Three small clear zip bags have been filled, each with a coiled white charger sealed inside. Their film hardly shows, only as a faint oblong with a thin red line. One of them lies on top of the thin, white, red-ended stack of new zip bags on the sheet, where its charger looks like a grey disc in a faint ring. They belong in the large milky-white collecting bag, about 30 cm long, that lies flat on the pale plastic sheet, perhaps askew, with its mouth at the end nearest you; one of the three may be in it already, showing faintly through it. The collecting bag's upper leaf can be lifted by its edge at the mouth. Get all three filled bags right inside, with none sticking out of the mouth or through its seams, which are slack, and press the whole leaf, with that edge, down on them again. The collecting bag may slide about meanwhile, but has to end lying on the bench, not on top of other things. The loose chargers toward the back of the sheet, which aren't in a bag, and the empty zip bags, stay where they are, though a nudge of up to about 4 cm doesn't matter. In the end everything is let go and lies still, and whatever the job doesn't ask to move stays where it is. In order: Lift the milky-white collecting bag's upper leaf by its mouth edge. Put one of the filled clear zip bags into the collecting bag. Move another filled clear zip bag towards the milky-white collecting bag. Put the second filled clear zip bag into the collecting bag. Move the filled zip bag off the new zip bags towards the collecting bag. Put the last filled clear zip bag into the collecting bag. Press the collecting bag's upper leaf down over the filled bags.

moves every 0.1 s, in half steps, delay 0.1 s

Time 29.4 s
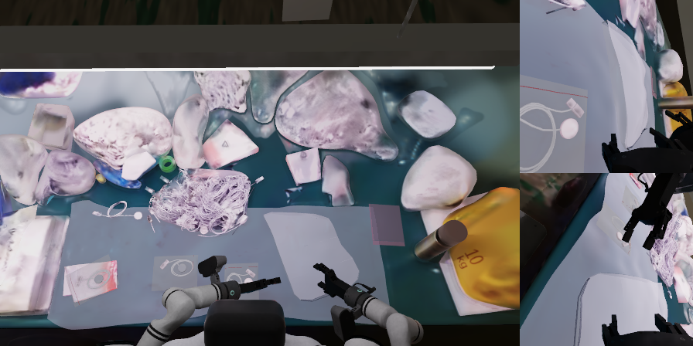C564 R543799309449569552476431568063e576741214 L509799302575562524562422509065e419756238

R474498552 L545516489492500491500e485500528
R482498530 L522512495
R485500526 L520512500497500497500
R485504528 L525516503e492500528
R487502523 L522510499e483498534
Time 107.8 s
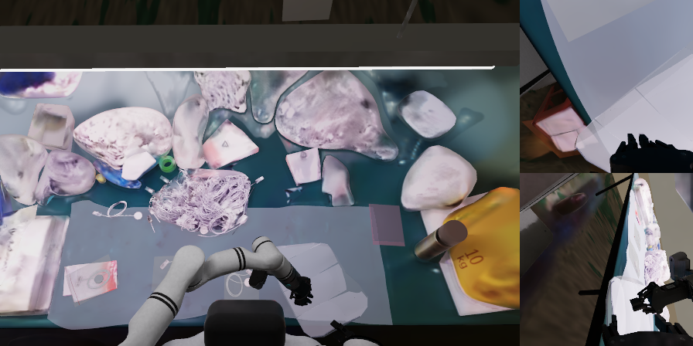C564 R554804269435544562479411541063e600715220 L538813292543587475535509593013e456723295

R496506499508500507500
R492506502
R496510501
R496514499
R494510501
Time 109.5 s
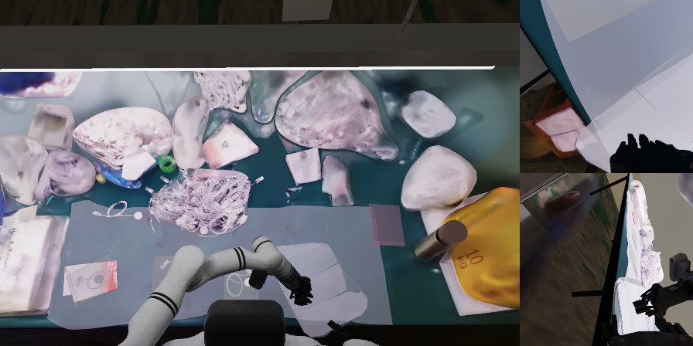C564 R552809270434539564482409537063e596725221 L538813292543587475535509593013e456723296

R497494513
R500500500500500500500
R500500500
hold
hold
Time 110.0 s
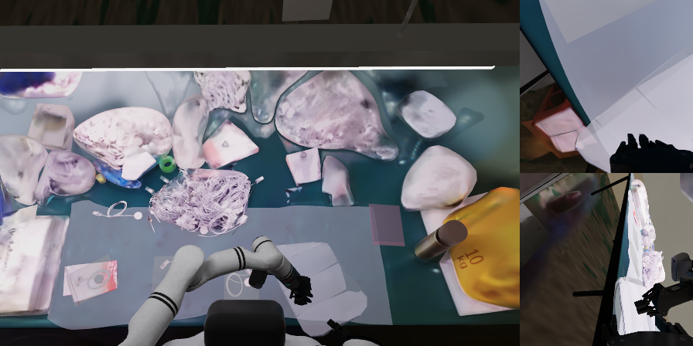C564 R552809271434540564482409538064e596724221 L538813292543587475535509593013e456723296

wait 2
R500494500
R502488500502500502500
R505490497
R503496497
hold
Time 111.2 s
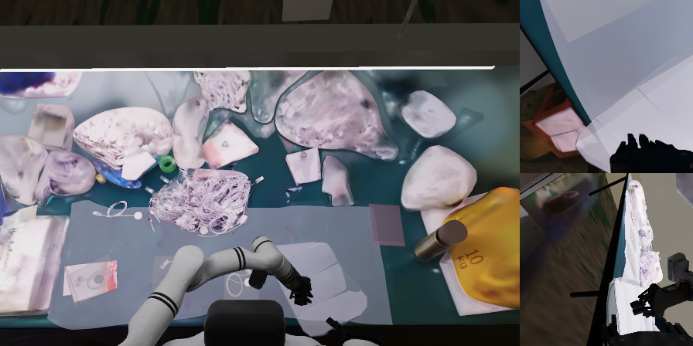C564 R550807272434539564483409537064e597723221 L538813292543587475535509593013e456723296

R499492513
R500494508
R501498504
hold
hold
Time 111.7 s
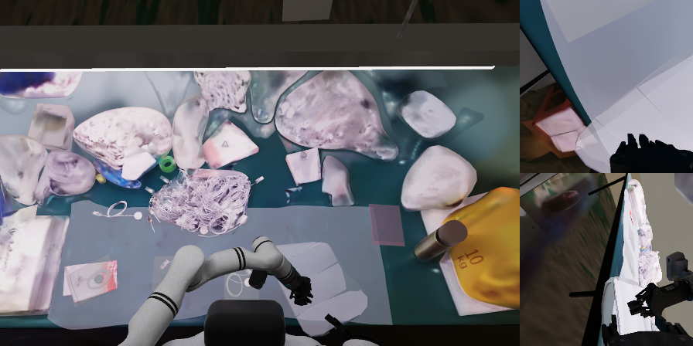C564 R550806274434538564483409537064e598722222 L538813292543587475535509593013e456723296

hold
R499500506
R496502511502500498500
R495502513
R497502513
R498500509
R498500502498502498460
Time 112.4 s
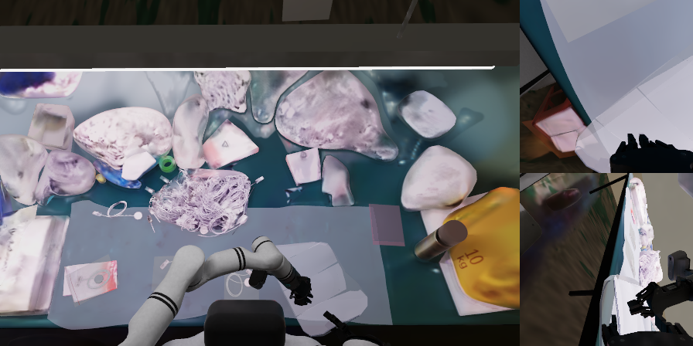C564 R549807276434539564482409536064e598722222 L538813292543587475535509593013e456723296

R500502498495502497460
R501504496493500497460
R502504498493500495467
R502504498493500495479
R503502495493500497494
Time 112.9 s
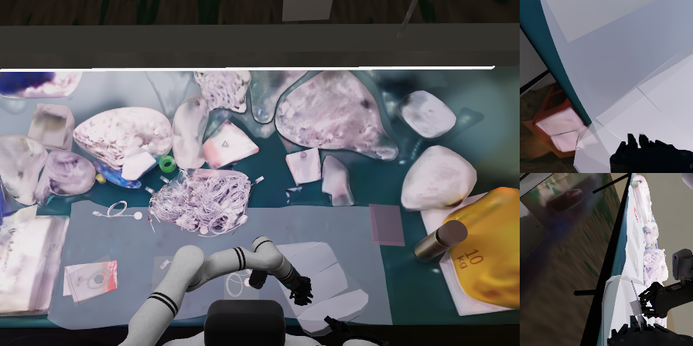C564 R549808276436544563479411541005e600719222 L538813292543587475535509593013e456723296

R498496500496500499500
R498498498495500497500
hold
hold
hold
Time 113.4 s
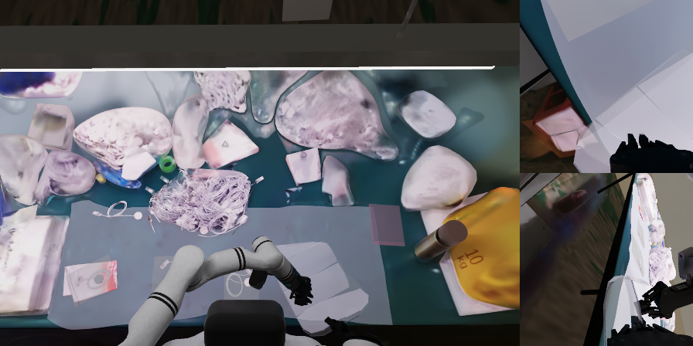C564 R549808276437548561477413544003e601716222 L538813292544586475535509593012e456723296

hold
L487484505
L476466511503500497500
L463458520509496492487
L456460522510494490487
R499500513496502499497 L451468519514494487494
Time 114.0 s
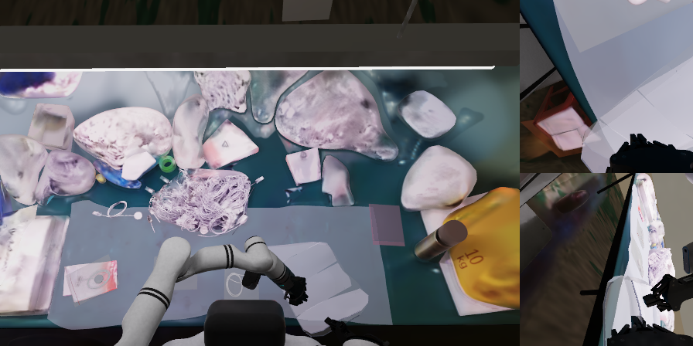C564 R548808276436548561477413544003e601715222 L533807292546586478535506593003e446720301

R495498526491506496497 L450476517517494484500
R495494542487508495497 L448480513517494482500
R495494544482508494497 L448478515517494482500
R496494550482508492497 L458482513516494486500
R494492550480508492497 L467486509514494489500
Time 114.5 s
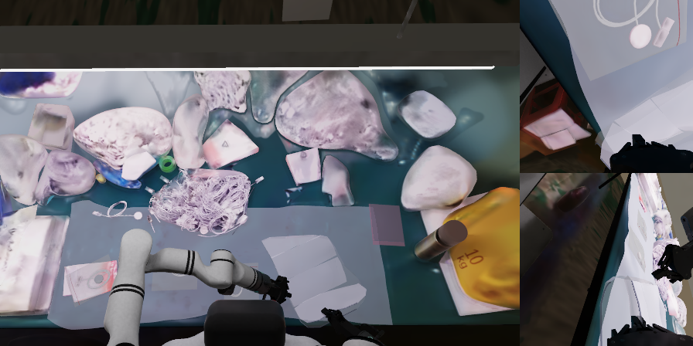C564 R546807284442556558477419555003e604710225 L520802293557581491530489595000e424718304

R494492550480508492497 L482492504509498492500e451540472
R494492550479508490497 L490500502503498495500e468542472
R494494550476508491497 L502502498
R492494551476508493497 L507502494
R492492551476508491497 L510502498
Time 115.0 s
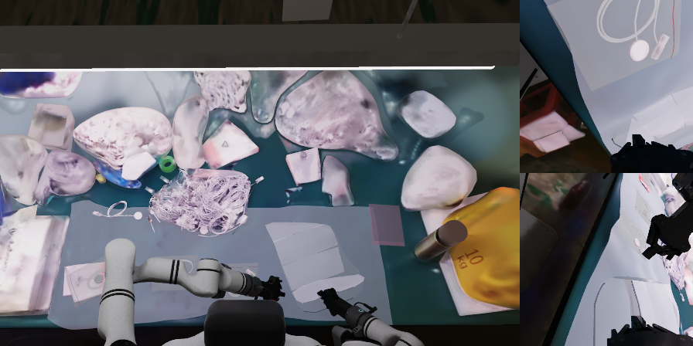C564 R544805297450571550477434571003e607703234 L517802294561579497528482594000e415724299

R492492549474508491497 L508504498e501528484
R493488546474506491497 L510506498e502532481
R493484546474504491497 L512508498
R494480540472502492497 L519510502
R494474538470500492497e470426627 L526512505
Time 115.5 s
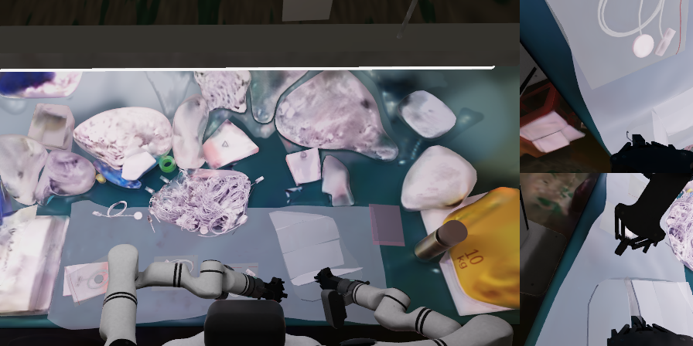C564 R542803307458585533478456587003e608699254 L519804293561579497528483595000e417729297

R497472535474500491498 L536516505e531522491
R497474533478504494497 L540518504e535522491
R497486517487502497497 L527510500
R495494507 L525506501
L524510505
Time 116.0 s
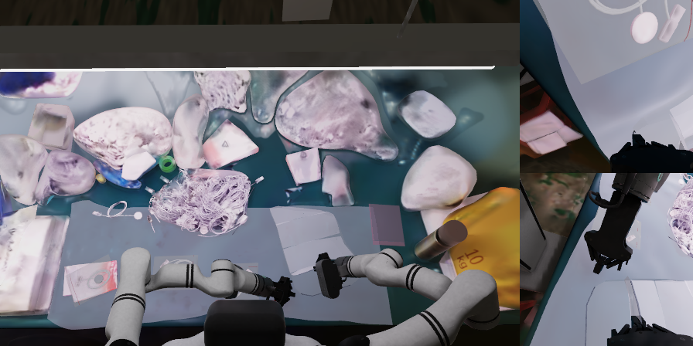C564 R542798313463591517477473594003e603688273 L525808295561579497528483595000e424732296

L526508505
L521506504
L519502502
L517502503
L515502503
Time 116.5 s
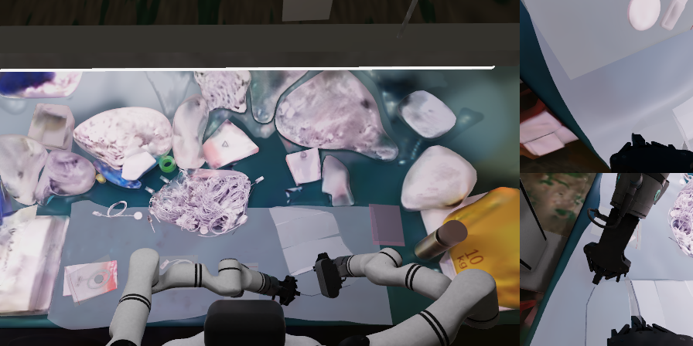C564 R542798313463591517477474594003e603688273 L529811296561579497528483594000e428733295

L513502503e514490509
L515500503e514488509
L511500506
L507498503
Re503508495 L504496499
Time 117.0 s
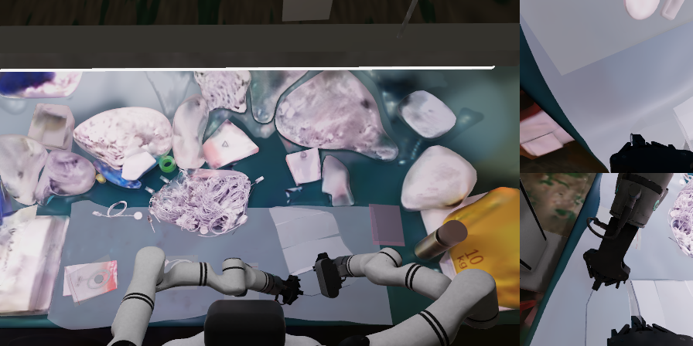C564 R541798313463591517477474594003e603688273 L532812296561579497528482594000e431732296

Re503508495 L502496500
L502496500
hold
hold
hold
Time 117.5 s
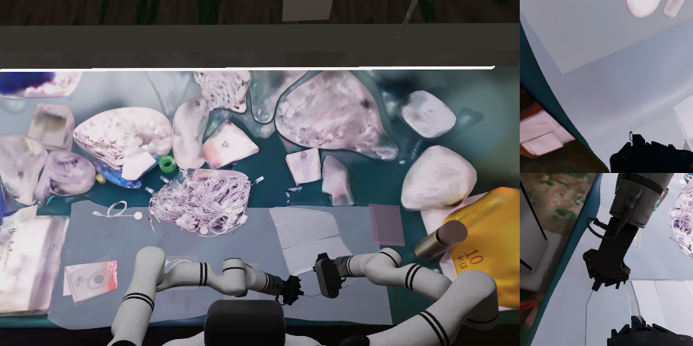C564 R541798313463591516477474594003e603689273 L532812296561579497528483594000e431732296

hold
hold
hold
L504502501
L509506502498496498500
L511506502498494498500
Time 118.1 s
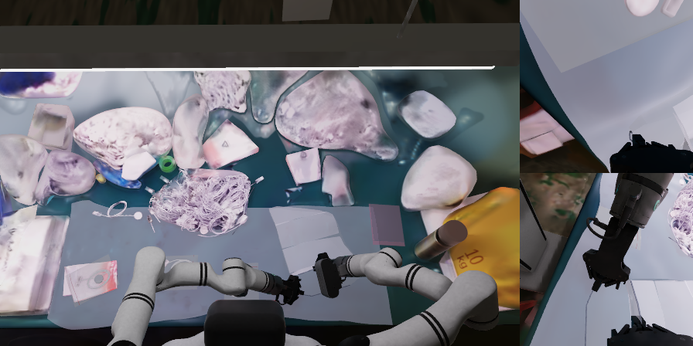C564 R541798313463591517477474594003e603689272 L532812297562579497527483595000e431732296

L512506499498494498500
L513506501498496500500e515496501
L511506502498496500500e513494503
L511506502498496500500
L510508500498494498500
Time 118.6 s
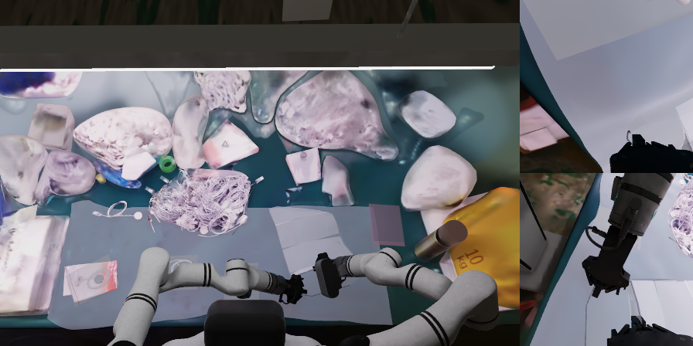C564 R541798313463591517477474594003e603689272 L535813297562578498522485596000e434732296

L510506500
L510506500498496500500
L511508502498494500500
L512506499498496498500
L506508499
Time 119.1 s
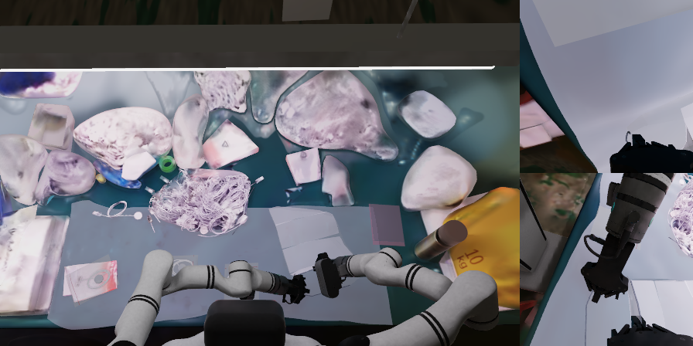C564 R541798313463591517477474594003e603689272 L537815298563578500517487598000e436734294

L502510500
L502512498
L502512498
L499512496
L497512497
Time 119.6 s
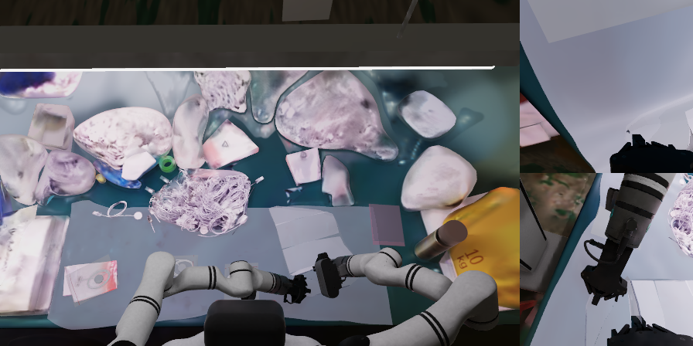C564 R541798313463591517477474594003e603689272 L538816298564577500516487598000e437735294

L500500500500500500500
hold
L498500500
hold
hold
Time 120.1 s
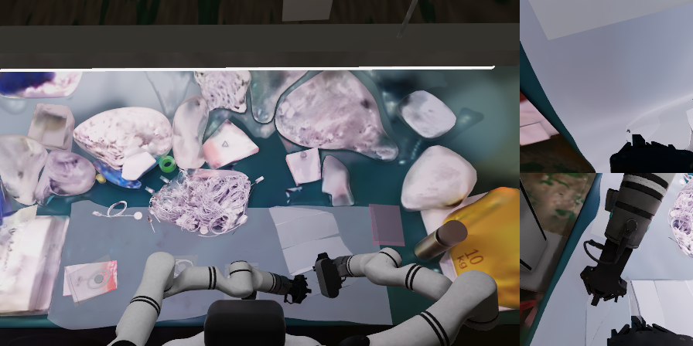C564 R541798313463591517477474594003e603689273 L539816298564577500516487598000e437735293

R499484506489500498497
R498466511481500496497
R494450520472500494497
R491442524468500493497
R488440529466498493497
R486440532466498493497
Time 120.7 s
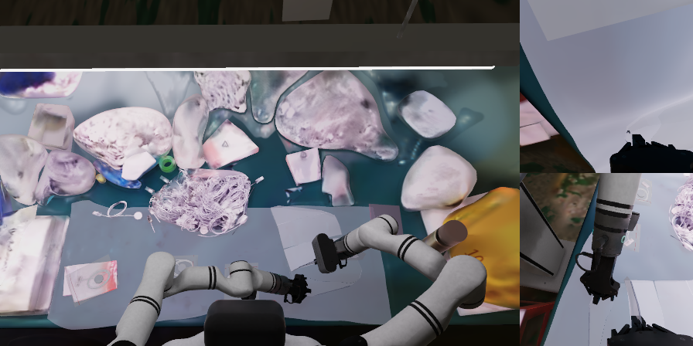C564 R541788317468595496478497597003e597687282 L539816298564577500516487598000e437735294

R484448530470498494498
R483456526475498497498
R487478515487498499498
R488494502
R494498499
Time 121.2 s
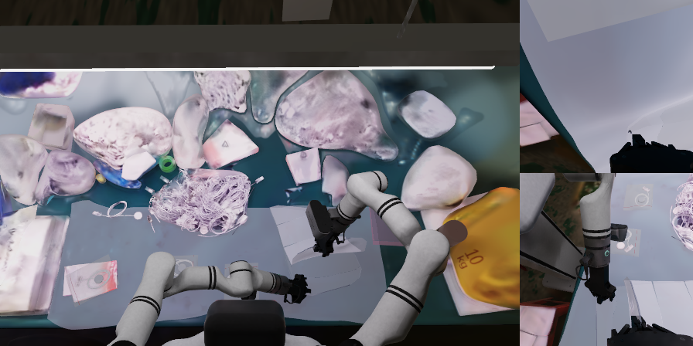C564 R540778322472593477477517596003e584688296 L539816298564577500516487598000e436735294

R496498501
R496498501
R496498501
hold
R498498498498500502540 L486480501
R498498498498500502540 L469460500
R502498500500500498540 L455456508501498504540
R504498499500500498533 L446464514500498508540
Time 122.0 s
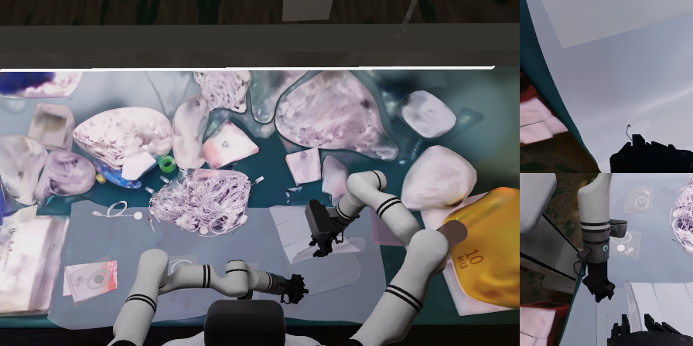C564 R539778322471593476477517596037e584688296 L535811298564577499516487598004e432733295

R491490498500500500520 L444474514500498510540
R478484494500500500510 L442482516499496513536e464502495
R464476493 L444486514499498513523e467508491
R460472494 L443490510499496513512
R458472493504498499500 L445488510499498513500
